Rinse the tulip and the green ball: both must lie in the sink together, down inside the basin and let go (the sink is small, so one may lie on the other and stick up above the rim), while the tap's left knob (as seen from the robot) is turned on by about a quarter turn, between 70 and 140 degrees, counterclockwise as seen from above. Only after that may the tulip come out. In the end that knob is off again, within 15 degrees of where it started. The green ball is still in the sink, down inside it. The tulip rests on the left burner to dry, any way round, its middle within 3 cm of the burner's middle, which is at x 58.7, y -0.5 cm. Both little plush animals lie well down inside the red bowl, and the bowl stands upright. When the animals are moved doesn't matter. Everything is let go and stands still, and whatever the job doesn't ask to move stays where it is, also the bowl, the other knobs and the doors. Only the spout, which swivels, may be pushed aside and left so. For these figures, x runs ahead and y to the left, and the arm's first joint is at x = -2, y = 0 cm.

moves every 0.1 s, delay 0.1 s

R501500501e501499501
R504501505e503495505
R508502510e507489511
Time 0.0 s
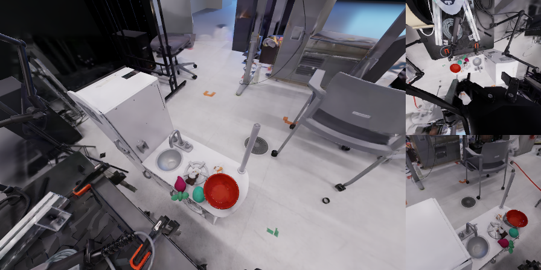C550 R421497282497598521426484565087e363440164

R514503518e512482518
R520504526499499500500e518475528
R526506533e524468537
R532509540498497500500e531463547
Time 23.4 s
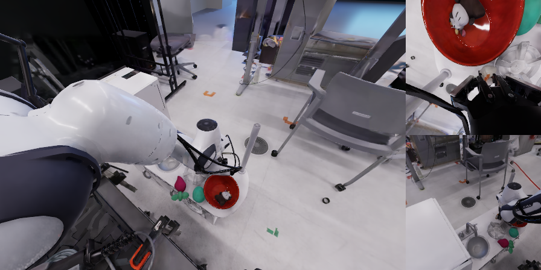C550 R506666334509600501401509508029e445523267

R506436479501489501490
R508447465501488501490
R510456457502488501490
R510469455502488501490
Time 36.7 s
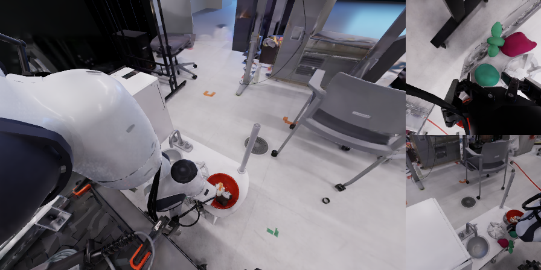C550 R485671302504599510472492596087e450509266

R500507501
R501504501
R501501501
R501499501
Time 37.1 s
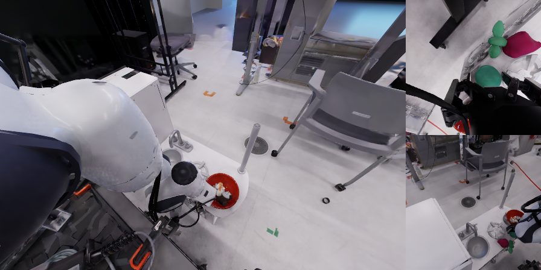C550 R485674302504599510473492596087e450511266

R501498501
R501498500
hold
R500498499
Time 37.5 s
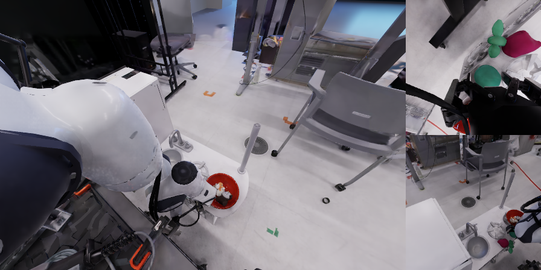C550 R485674302504599510473492596087e450511266

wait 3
R499499499
R499499498
R499499498
R499499498500500501460
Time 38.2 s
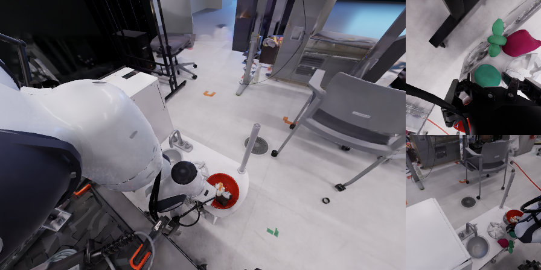C550 R485674302504599510473492596087e450511266

R499499499500500501460
R499499499500500501460
R499499499500500501460
R499499499500500501460
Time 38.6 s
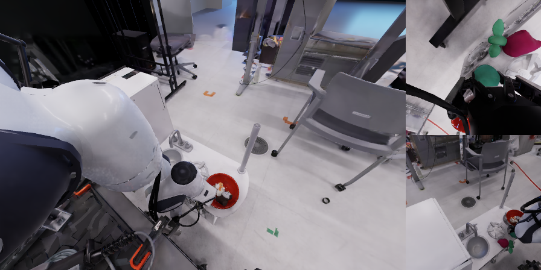C550 R485674302504599510473492596062e450511266

R499499500500500501460
R500498500500500501460
R500498500500500501460
hold
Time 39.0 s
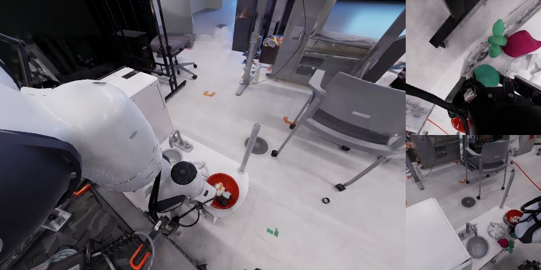C550 R485674302504599510473492596061e450511266

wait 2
R498499501
R498500501
R498500501
R498500501
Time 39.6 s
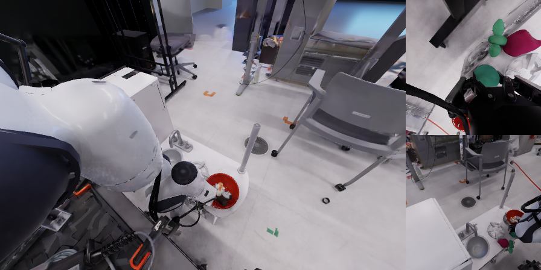C550 R485673302504599510473492596061e450511266

hold
R492489503500499500490
R485477505500497500490
R474459509499495500490
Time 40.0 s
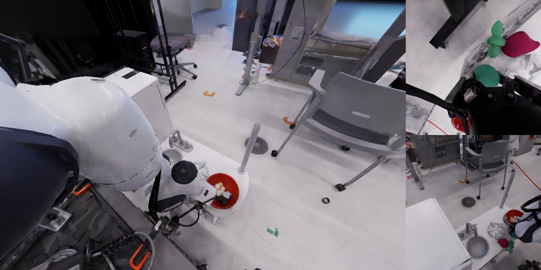C550 R484673302503599510473491596061e450509266

R467444513499493500490
R459440521498490499490
R452441527497489499490
R455459530498488498490
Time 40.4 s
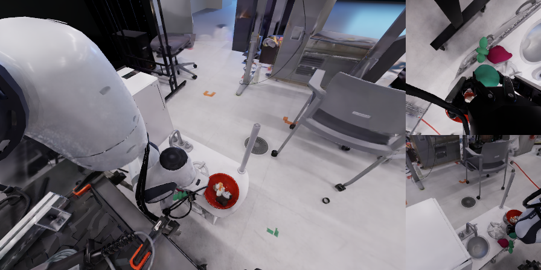C550 R474660308500600510466491594061e447497270

R459477531500488498490
R467493530501488498490
R482501520501492498490
R487510523502492498490
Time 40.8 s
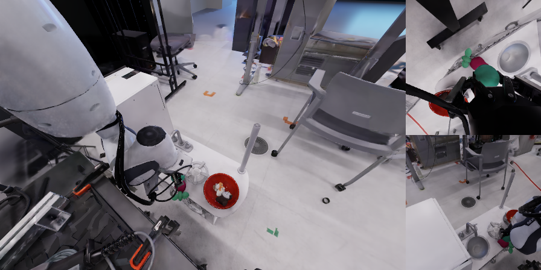C550 R460652318499599510454491588061e438488275

R489517528503491497490
R487524536504490497490
R491525533503492497490
R490530536503491497490
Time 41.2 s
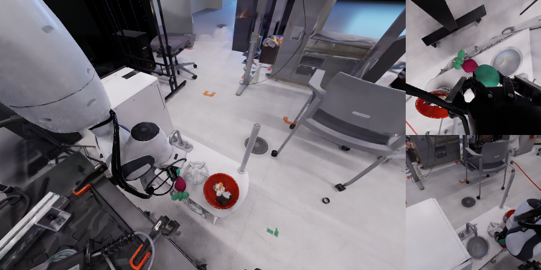C550 R454653324498599512447489584061e435490278

R490533539504490497490
R488535543504489497490
R492532536503491497490
R492535536504491498490
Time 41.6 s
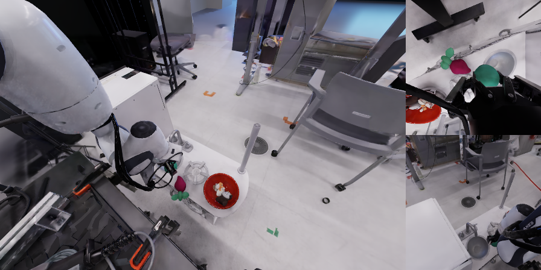C550 R449658333498599514439488578061e431497281

R492537537504489497490
R491541540505488497490
R493536534504490497490
R493541533503492497490
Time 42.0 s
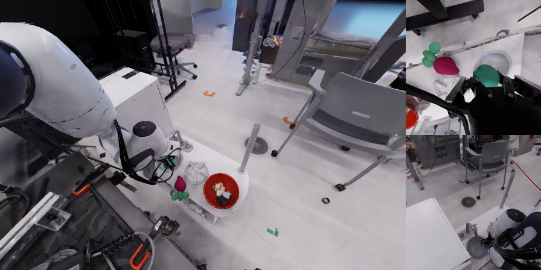C550 R444665342496599516432486572061e428505283

R495543530501494496490
R497543529501495495490
R499541527500495495490
R500534522501497495490
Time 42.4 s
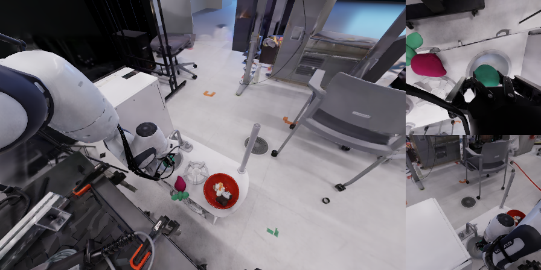C550 R441673348496599515427487567061e423515284

R503531518501499495490
R504528514501499495490
R505526512500500496490
R504524511501500496490
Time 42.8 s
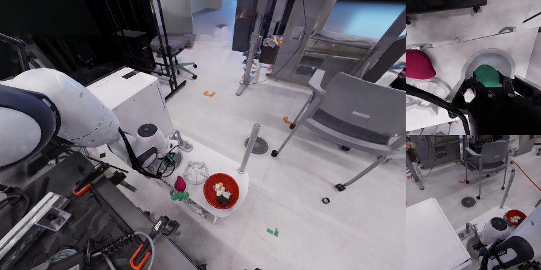C550 R440679351498599514425489565061e419523283

R503522511501500496490
R502521510501500496490
R502521509501500497490
R501520509501500497490
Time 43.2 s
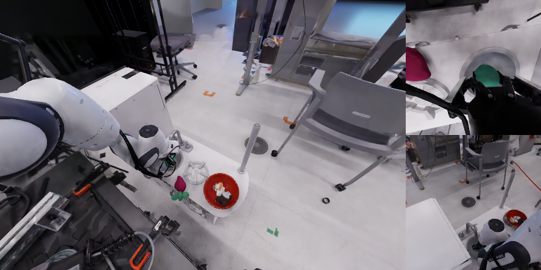C550 R441682352499599513424491565060e417528283

R502517508501500497490
R502514508501500497490
R501512507501500497490
R500510506501500497490
